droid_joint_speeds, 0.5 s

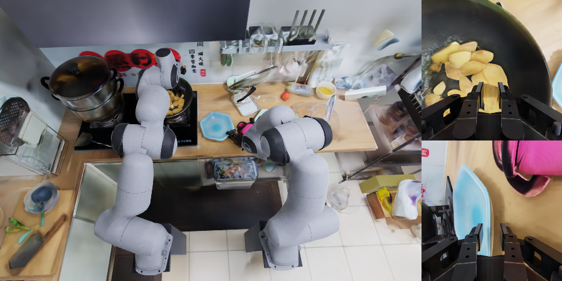R joints 11 31 3 -131 146 138 -128, 554 -107 376, 64 55 -54, -38 -38 -84, 25. L joints -19 46 17 -72 -16 121 -19, 766 193 519, 9 -4 -99, -45 -89 0, 20. Camera -85 6 1531, 47 0 -88, -3 -100 -2

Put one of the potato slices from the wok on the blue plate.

[-0.16, -0.50, -0.07, -0.53, -0.27, -0.08, 0.09, 0.71, -0.38, -0.21, -0.03, -0.37, 0.08, 0.10, -0.37, 1.00]
